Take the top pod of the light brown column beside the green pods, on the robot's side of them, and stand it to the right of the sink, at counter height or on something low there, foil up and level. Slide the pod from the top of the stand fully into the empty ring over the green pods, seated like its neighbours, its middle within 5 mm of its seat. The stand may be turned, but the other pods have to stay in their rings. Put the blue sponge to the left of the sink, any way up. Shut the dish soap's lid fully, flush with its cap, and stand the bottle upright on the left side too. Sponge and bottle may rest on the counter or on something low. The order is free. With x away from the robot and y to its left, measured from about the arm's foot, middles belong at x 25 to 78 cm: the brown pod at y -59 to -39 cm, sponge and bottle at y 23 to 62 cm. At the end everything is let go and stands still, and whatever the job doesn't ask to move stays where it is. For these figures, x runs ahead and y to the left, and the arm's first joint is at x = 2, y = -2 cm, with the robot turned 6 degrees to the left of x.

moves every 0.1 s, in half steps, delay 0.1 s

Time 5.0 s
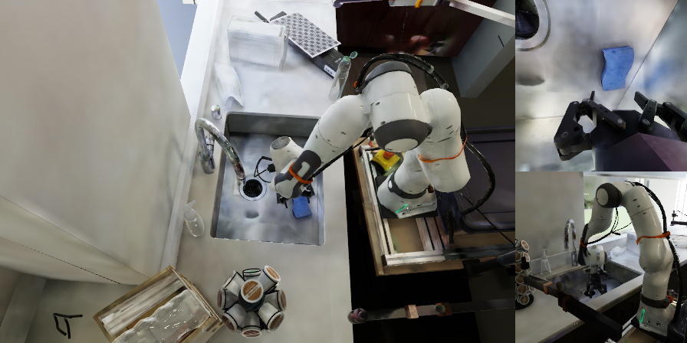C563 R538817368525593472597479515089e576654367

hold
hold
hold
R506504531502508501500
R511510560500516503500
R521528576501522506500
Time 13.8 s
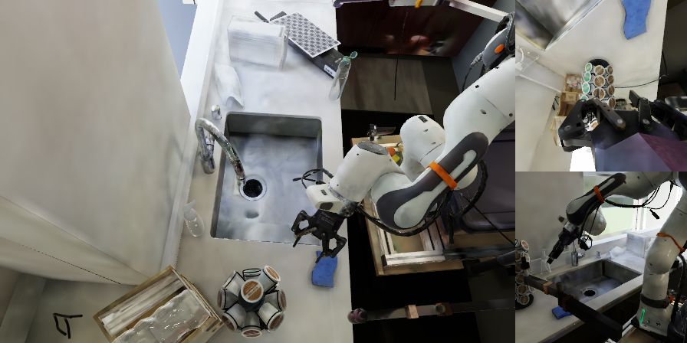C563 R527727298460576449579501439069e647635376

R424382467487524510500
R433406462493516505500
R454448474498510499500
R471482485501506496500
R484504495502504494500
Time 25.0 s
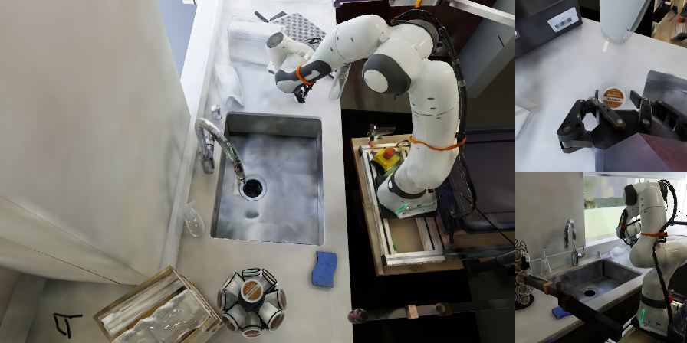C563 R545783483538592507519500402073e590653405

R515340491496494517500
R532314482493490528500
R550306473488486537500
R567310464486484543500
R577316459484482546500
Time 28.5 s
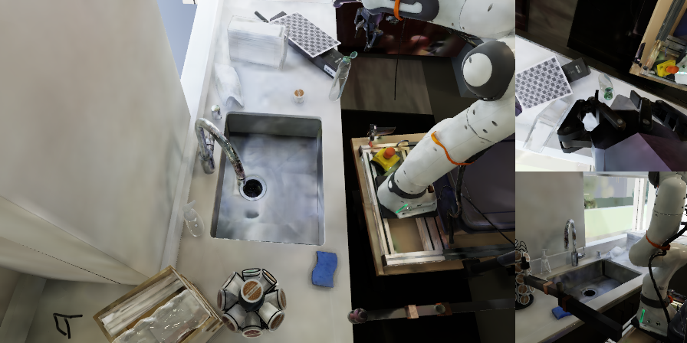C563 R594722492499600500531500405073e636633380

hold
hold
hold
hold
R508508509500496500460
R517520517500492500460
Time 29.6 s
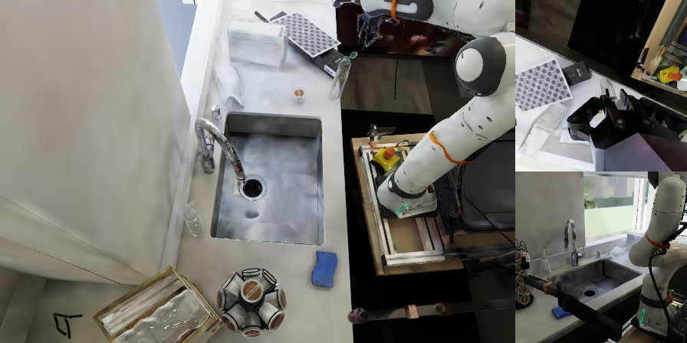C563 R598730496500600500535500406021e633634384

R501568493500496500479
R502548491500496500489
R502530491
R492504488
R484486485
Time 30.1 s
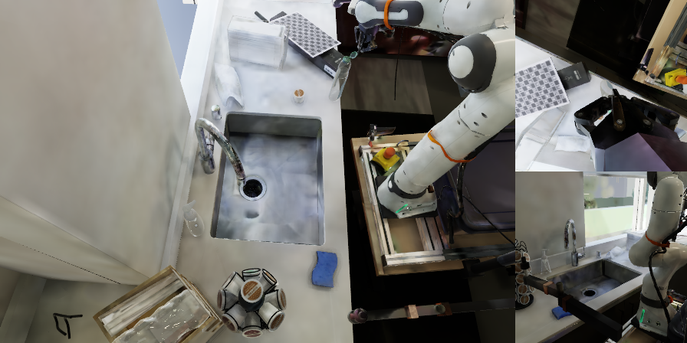C563 R598738496501600500536500407000e631634387

R474474481
R466464478
R460464473
R455468466
R455478464
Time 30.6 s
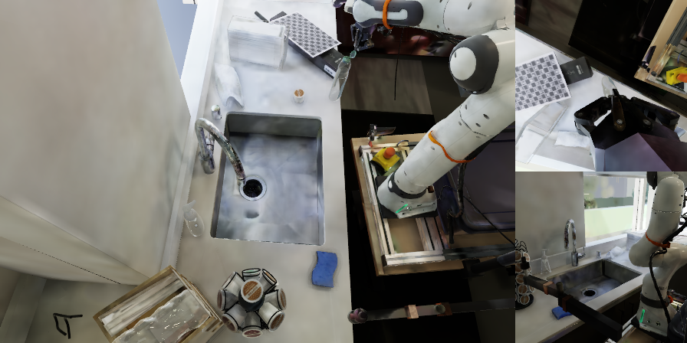C563 R592734495500600502538501408000e631634386

R455486464
R464492466
R471494469
R483496473
R493496477
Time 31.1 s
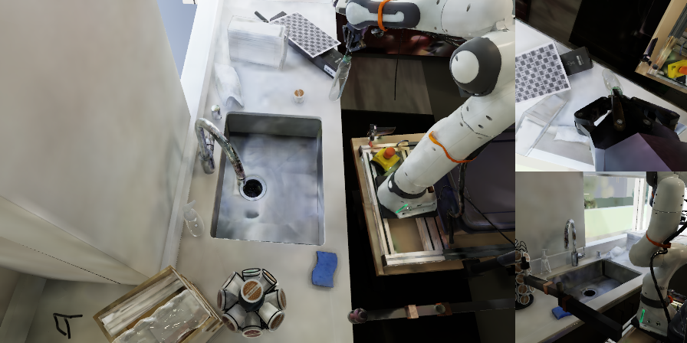C563 R585733492500600502538502408000e630634385

R499496479
R502496481
R502502481
R502510481
R501518483
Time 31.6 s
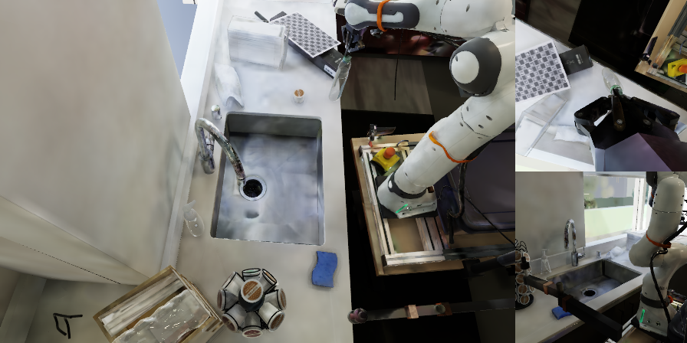C563 R584734492500600501538501407000e630634385

R503524484
R501520486
R500516490
R499514492
R499514492
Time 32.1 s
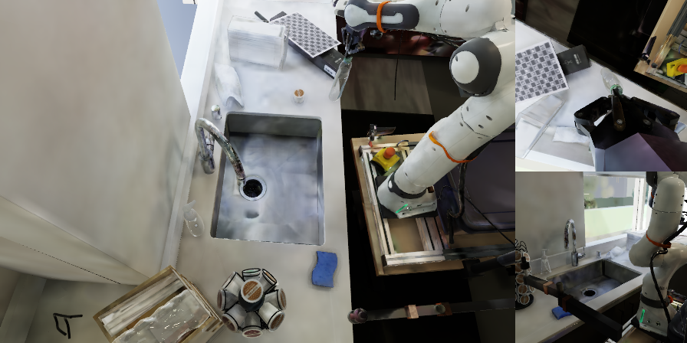C563 R584735491500600500538500407000e630634385

R499514492
R500514490
R502514491
R503514490
R506514489
R506514489
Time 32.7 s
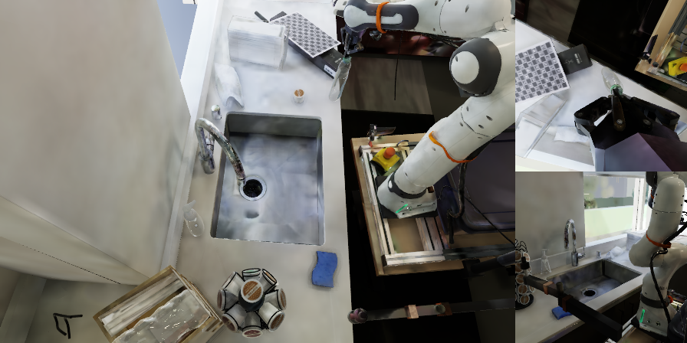C563 R583735491500600501537501407000e630634385

R506514489
R506514489
R506514489
R506502489
R506490489
R509488489497500500540
R509486489497500500540
R510484488497500500540
R509482489497500500540
R509482489497500500532
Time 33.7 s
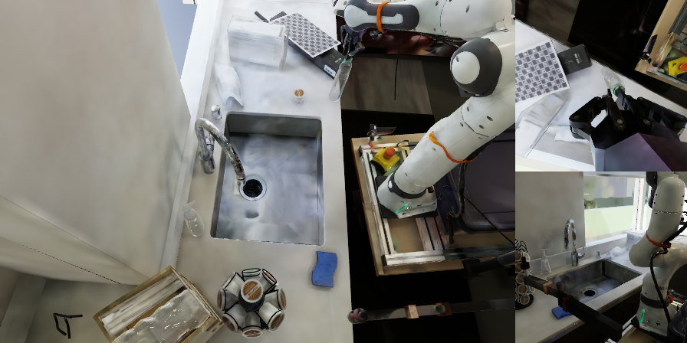C563 R584735490500600501537501407031e630634385

R508482491498500499523
R507482495500500500514
R505478497500500500505
R506490499
R506504499
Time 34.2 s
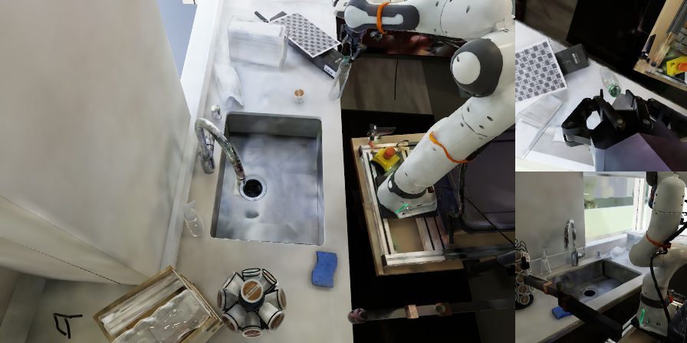C563 R584735489500600500537500407054e631634384

R504522501
R503536500
R501530506
R500520510
R497510513
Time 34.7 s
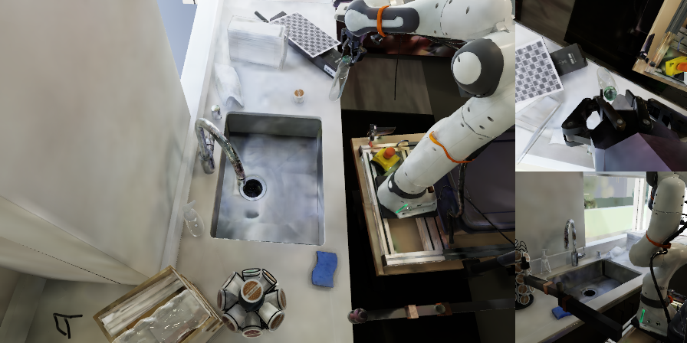C563 R585738487501600499537499407054e631634384

R497504516
R497502516504500501460
R497502516504500501460
R497502513502500501460
R498502509500500500460
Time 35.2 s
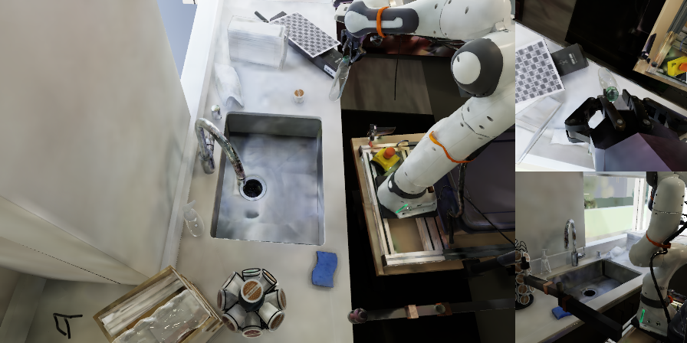C563 R585739489500600500536500407031e631634384

R498502506500498500469
R499502504500498500472
R497472500500498500472
R497442497500498500472
R485422455500492500490
R473404412500486500490
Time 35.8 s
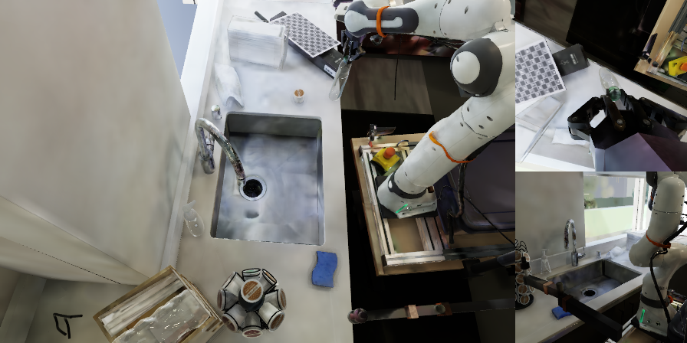C563 R584737489500600500537500407029e632634382

R464414360500480500490
R461430325503478500490
R464452302503476500490
R468468292504476501490
R472474293506476499490
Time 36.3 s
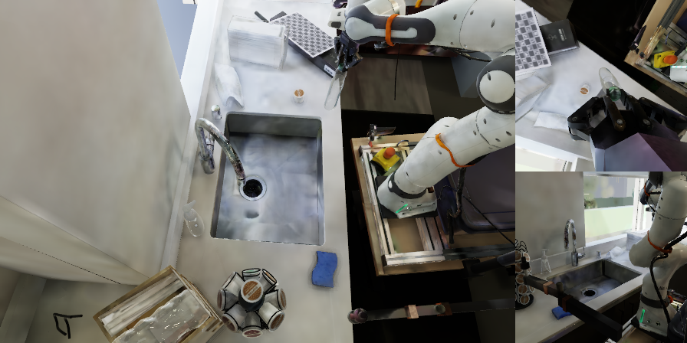C563 R574729466500600498548498412029e641634372

R474476297507476501490
R474478302507476501490
R472478305506476502490
R469478306505478504490
R466480306503478503490
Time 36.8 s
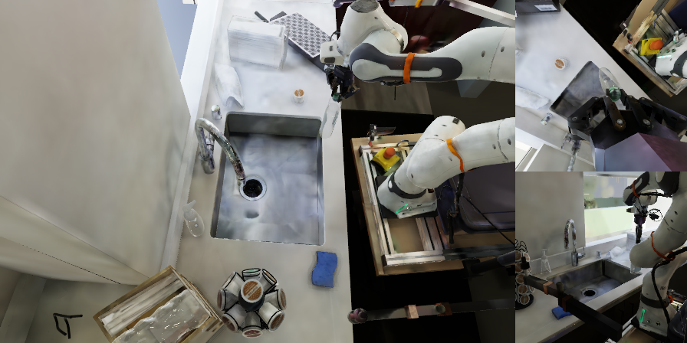C563 R564728427501600499564498423029e658639358

R465480307503478503490e594544488
R465482310503478503490e580538506
R463482313502478504490
R462482315502478504490
R462482318503478503490
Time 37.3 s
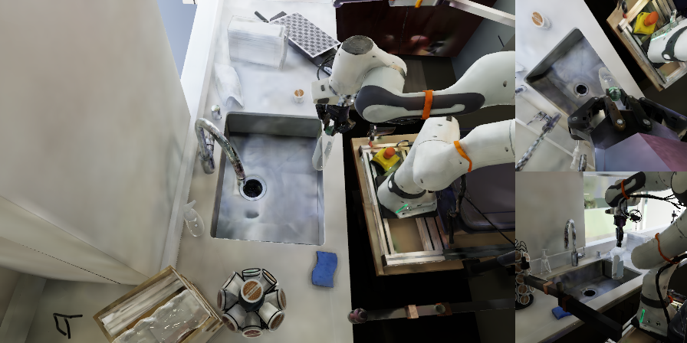C563 R554727392501600499575499434029e667643357

R459482321503478503490
R455482323502478501490
R444480324502478501490
R437480323500478503490
R430482323502478501490
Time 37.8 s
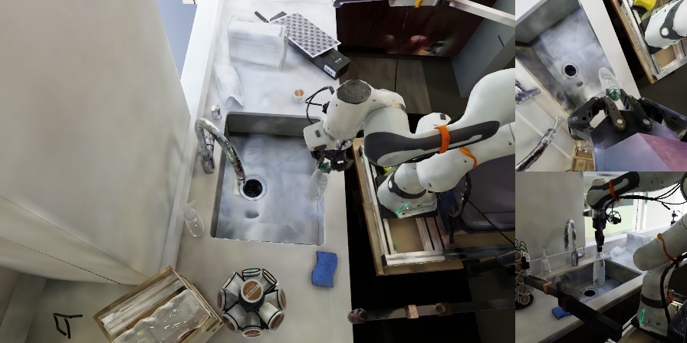C563 R548728361500600500584500446029e666642360

R428482319500478500490e397458525
R426482317500478500490e384458520
R424482313498478499490
R423482315498478499490
R426496327498480499490
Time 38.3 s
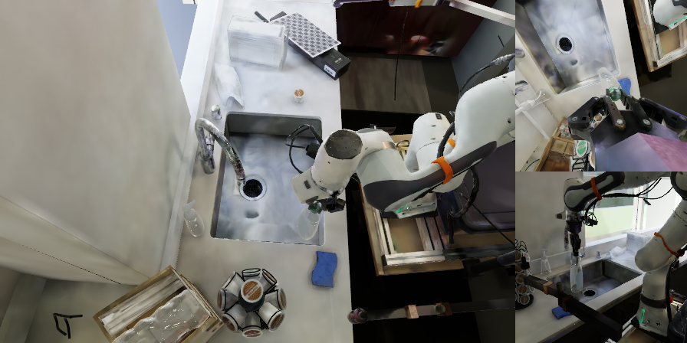C563 R537728325500600500592500461029e648636362

R429508343500482500490
R444532394503488500490
R462552439504494501490
R474548474
R484534495
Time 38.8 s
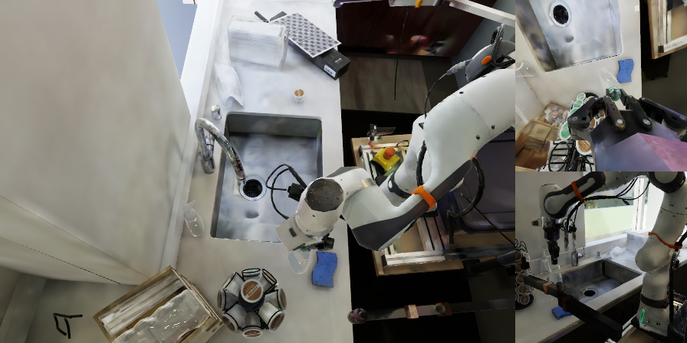C563 R529736305502600498595498469029e630634361

R490510500506500505490
R495496503505500507490
R498494506506500505490
R498494506506500505490
R498494506506500505490
R498494506506500505490
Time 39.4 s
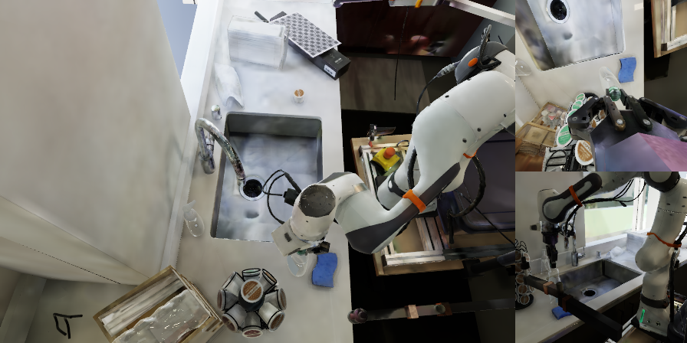C563 R528739304502600498595497470029e626634361

R498494506506502505490
R499494504505502504490
R500494503
R499494502
R500494503
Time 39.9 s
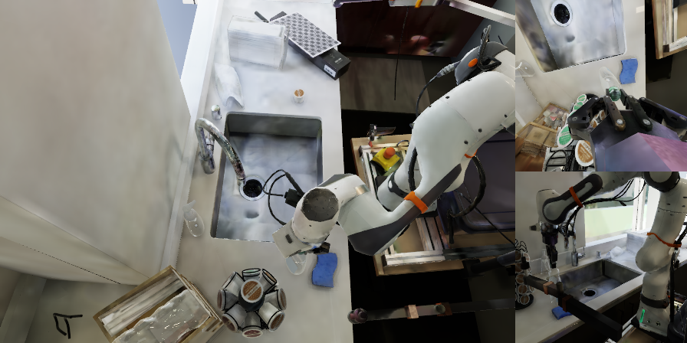C563 R528739304501600500595500469029e626634361

R500494503
R500494503
R500494503
R500494503
R502496501
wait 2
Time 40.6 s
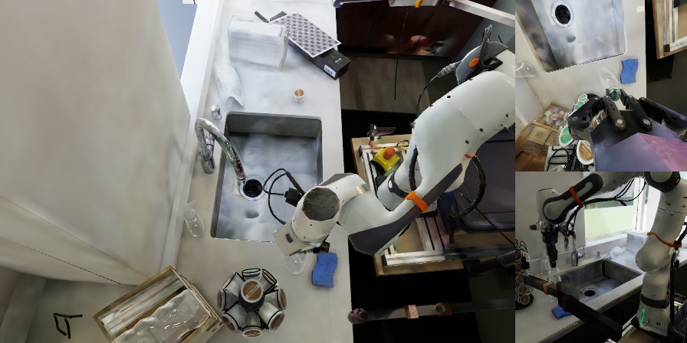C563 R527739304500600500595500469029e626634361

hold
hold
hold
R502500501500500500536
R502500501500500500536
R500498500500500500536
